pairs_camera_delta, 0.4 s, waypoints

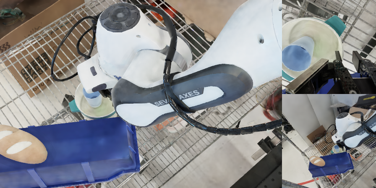R -52 26 877, -5 46 89, 93 35 -13, 27. Camera 864, 0 -44 -90

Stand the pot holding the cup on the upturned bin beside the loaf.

position x=-8 y=+1 z=+26 rotation rx=+1.8 ry=+0.5 rz=-1.1 grip=-1
